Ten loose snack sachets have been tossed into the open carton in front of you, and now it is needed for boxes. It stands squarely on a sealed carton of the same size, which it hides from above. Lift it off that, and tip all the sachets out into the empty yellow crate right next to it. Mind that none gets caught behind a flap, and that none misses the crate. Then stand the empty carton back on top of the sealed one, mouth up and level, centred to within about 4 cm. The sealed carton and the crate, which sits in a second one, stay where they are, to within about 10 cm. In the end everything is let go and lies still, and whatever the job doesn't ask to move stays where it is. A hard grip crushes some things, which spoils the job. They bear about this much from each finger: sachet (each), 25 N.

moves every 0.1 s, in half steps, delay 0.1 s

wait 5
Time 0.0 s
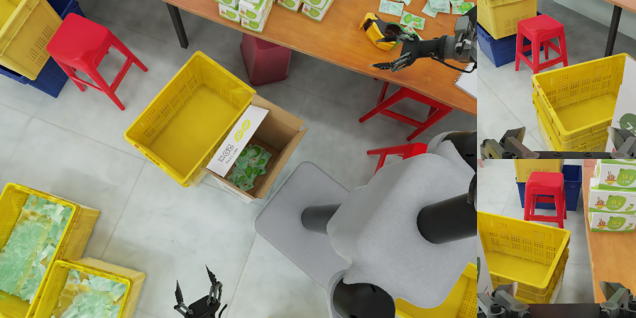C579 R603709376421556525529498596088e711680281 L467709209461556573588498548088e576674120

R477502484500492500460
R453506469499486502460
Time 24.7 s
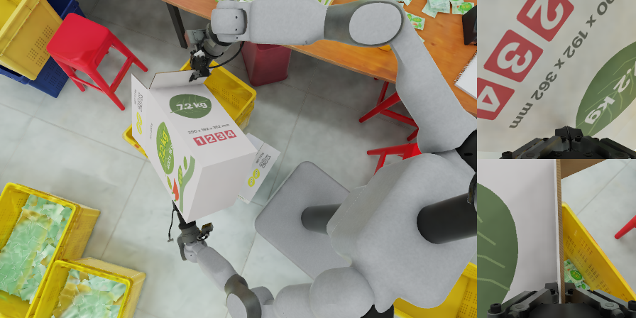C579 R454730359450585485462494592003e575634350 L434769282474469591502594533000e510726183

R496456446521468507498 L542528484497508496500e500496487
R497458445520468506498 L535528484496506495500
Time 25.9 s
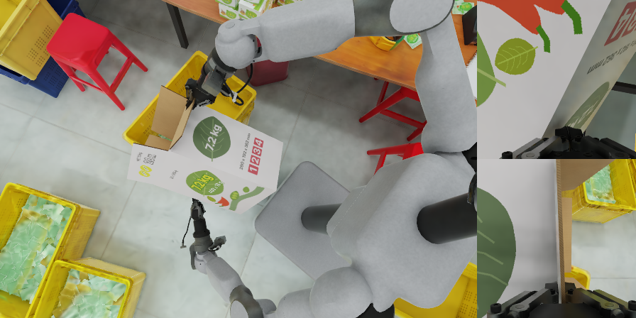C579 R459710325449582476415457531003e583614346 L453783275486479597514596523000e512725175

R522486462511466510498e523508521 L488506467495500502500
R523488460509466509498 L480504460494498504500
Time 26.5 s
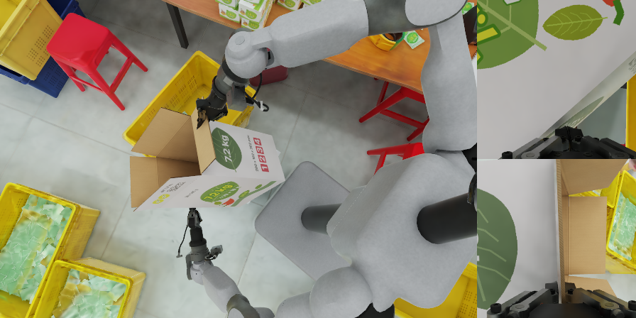C579 R469710311455583466414449490003e587613347 L450783266487485598512598517000e510721171

R523500473520470508498e511494501 L463500458494494504500
R525500465518470509498e511498505 L460502450491492504500
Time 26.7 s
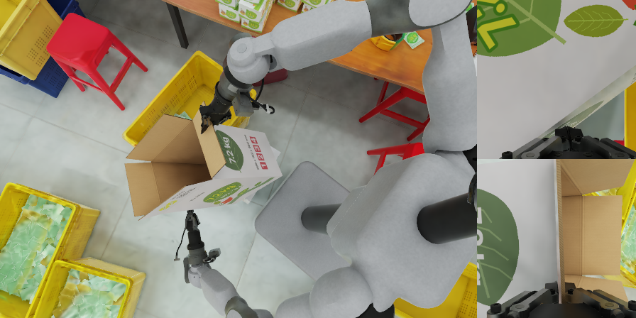C579 R472711308458585468417450476003e588611347 L447783264486486598511598516000e509719170

R523498456513470509498 L457502444489490503500
R518504448511472510498 L460506434489492503500
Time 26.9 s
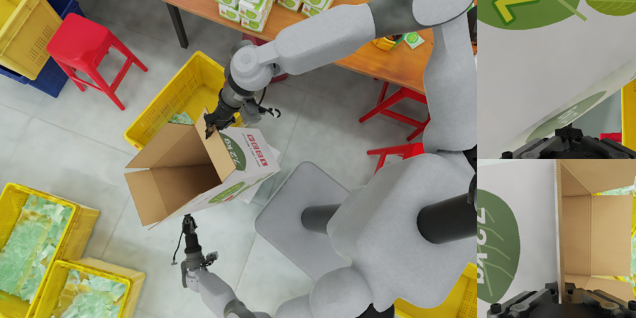C579 R476713304460586468422450463003e588611347 L444783260484489598510599513000e509718168

R510506445507474513498 L465510428489492503500
R502514440501474512498e488524510 L466514422487492503500
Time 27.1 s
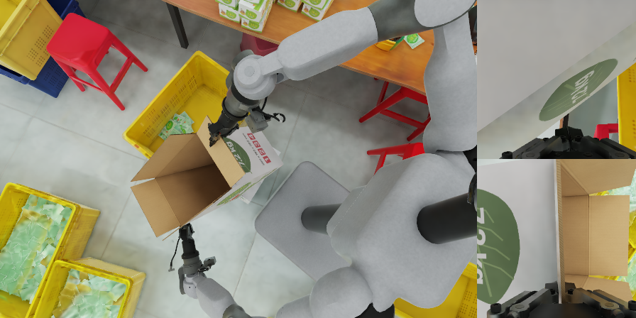C579 R478714300461586468426450455003e588610346 L442783256483491598509599511000e508716166

R495522439497476510498e479538514 L471516417486492502500
R490524441495478509498 L473514421486492502500
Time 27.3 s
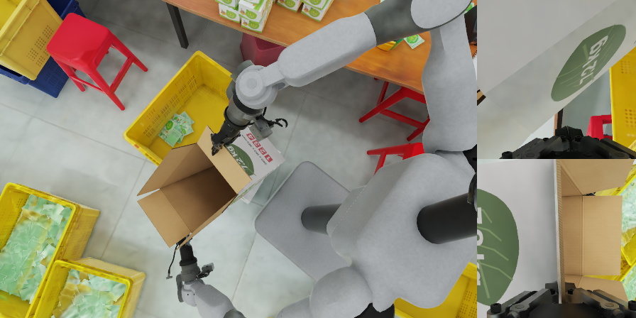C579 R479717292462586465434449445003e586612347 L439784248481495598508600506000e508714164

R487524442495478509498 L476514420487492500500
R485526443493478510498 L478510421488492501500
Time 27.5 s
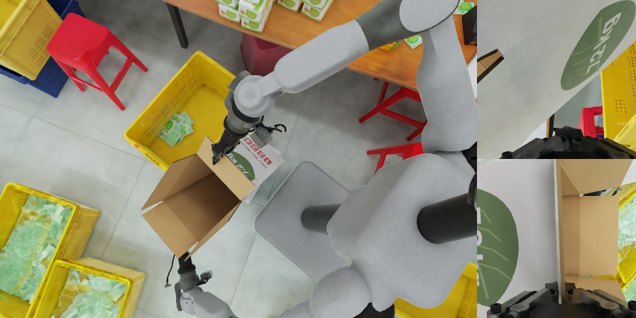C579 R480721286464585461440447440003e583616347 L437785241479500598507600502000e508712161

R484526452492480507498e473554513 L479510424488492501500
R487524464493484505498e480556517 L483504428490494502500
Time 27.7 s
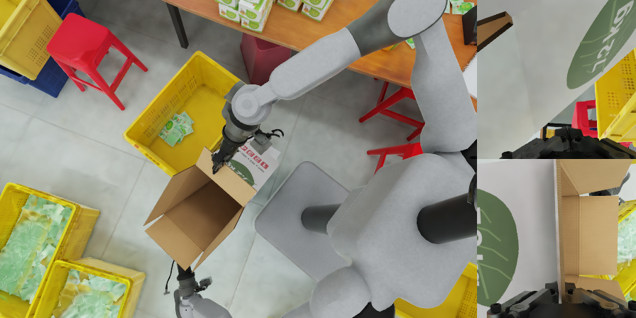C579 R480725279466583456447445436003e580620347 L436786235478503597507600499000e509710158

R488520471493486505498 L485500434490494502500
R495516488495488504498 L489494443491496500500
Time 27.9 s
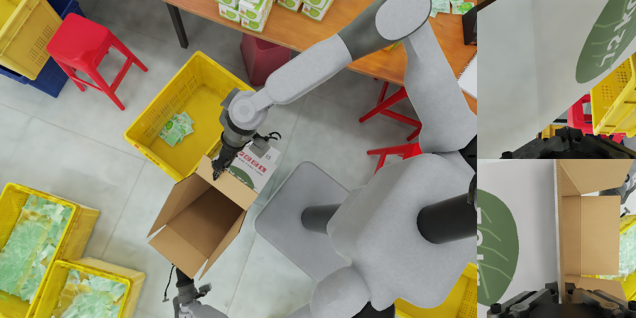C579 R480728275469582453451443433003e577625348 L434786229476506597507600496000e509708156

R498514499498492504498 L495488453493498501500
R502508517501496503498e511524519 L498482465496502500500
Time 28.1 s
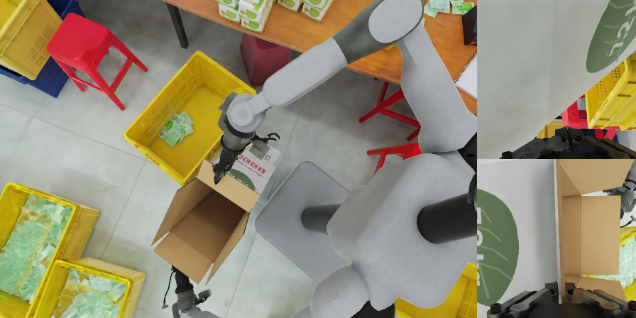C579 R481731273471582451455443431003e576627348 L434786225476508597507600493000e509706153

R508504529503498499498e518524523 L500482473e489468483
R510494537503500499498 L499482479497502501500
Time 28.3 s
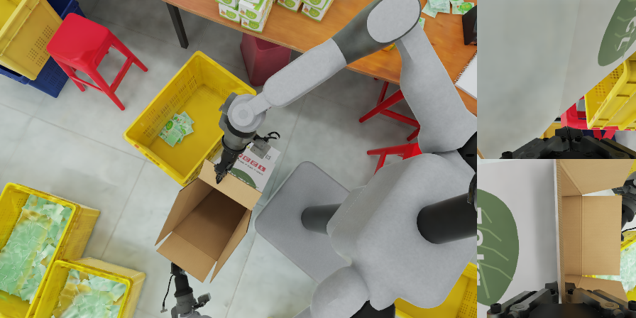C579 R482732274472583451457444430003e576629349 L434784223477509597507599492000e509704152

R510488541504502500498 L503486486
R512488547505502498498 L500482487497502501500
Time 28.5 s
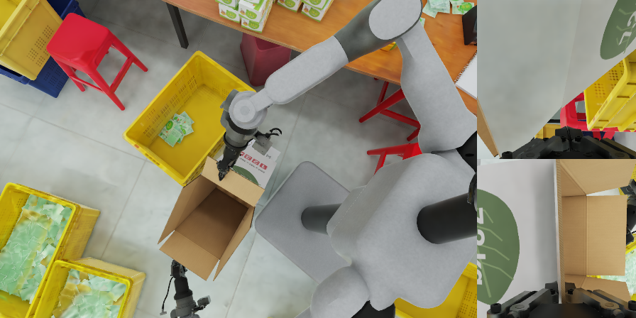C579 R485733278474584452456446428003e579630351 L435782221478510597508599492000e507701150

R512488547505502498498 L499484484
R519488555508504497498e533498519 L500482482496502503500
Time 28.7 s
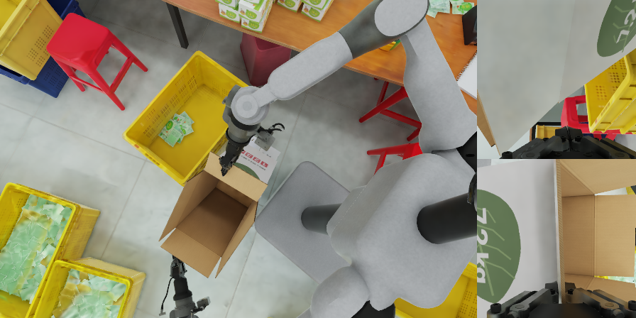C579 R487732280475585454456448427003e580629352 L435781221479510597507599491000e507699150

R527488566509504496498e540496523 L504478484496504503500
R529488567509504496498 L505472482497504501500
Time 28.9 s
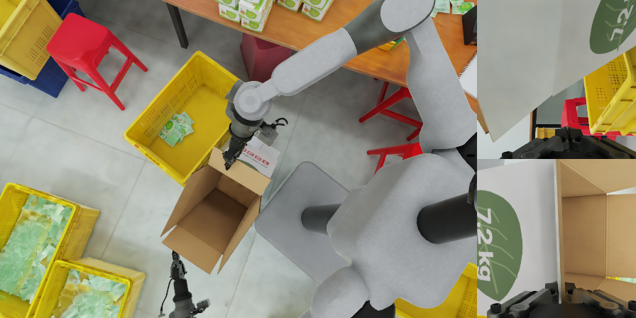C579 R491732287478588458454452425003e584628354 L436779220480511597507599490000e507696148

R530492569512504495498 L506470483497504501500
R519492555508502497498 L503478486
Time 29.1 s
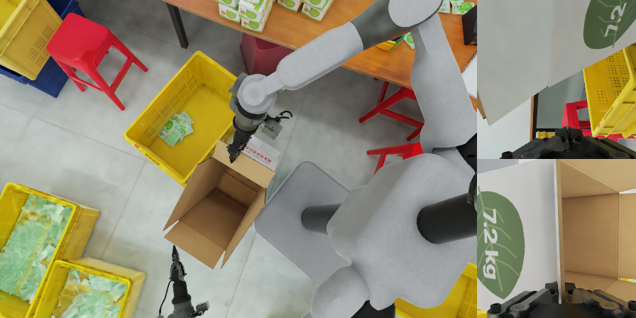C579 R495732293480590462453457423003e587626355 L437776219482511598506599490000e506693146

R520496553506502496498 L503476486497504501500
R526502563509504496498 L507474486
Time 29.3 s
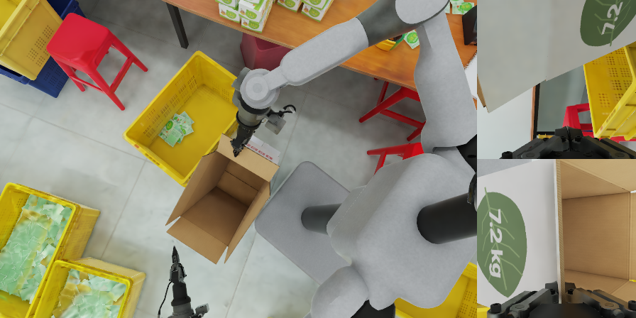C579 R498732298482592464453460421003e590625356 L438773219484512598506599489000e506691145

R521500556509504496498e527502514 L503474486497502501500
R521502556509502496498e526506516 L506476488497504501500
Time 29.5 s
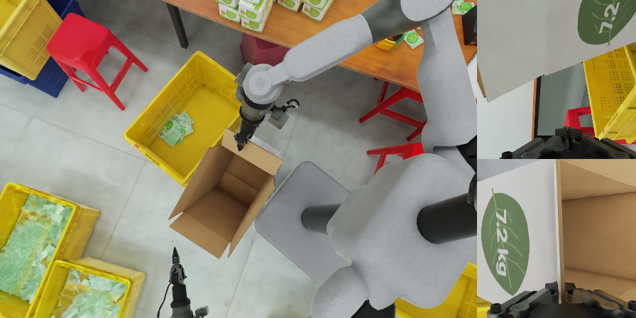C579 R500732302484593467452463421003e591624356 L439771218485512598506599489000e506688144

R523504559509502496498 L506470488497506501500
R520506553508504497498 L503474486
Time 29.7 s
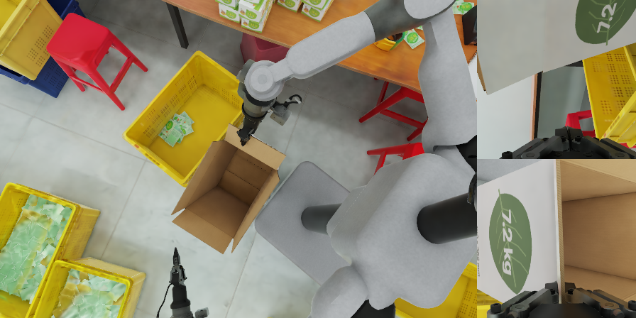C579 R504733308487595471451469419003e594625357 L440768218487513598506599488000e506685143

R522508554508504497498 L505474487497502501500
R527514561509502496498 L509472487496504500500
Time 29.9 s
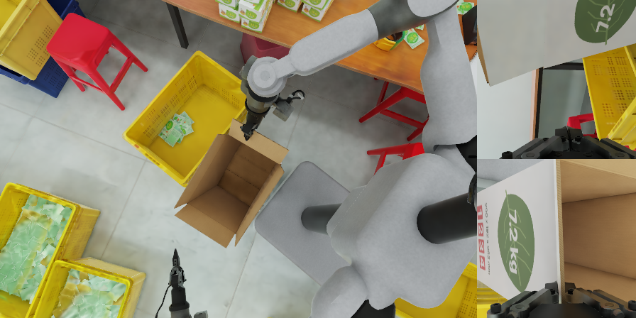C579 R507734313488596475450472418003e596624358 L441765218489513599505599487000e505682142

R523512557509504496498 L505474487
R522514554509504496498 L504474488497502501500
